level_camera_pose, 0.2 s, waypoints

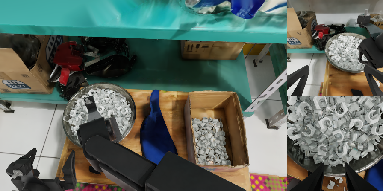R -142 629 190, -10 96 25, 93 1 35, 37. L -251 545 117, 5 38 93, 100 1 -6, 99. Camera 711, -3 89 46, 100 3 0
R465657298490596525593501535037 L437636279505538593600501494099

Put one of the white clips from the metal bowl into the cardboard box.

R465658297491596526593499536036
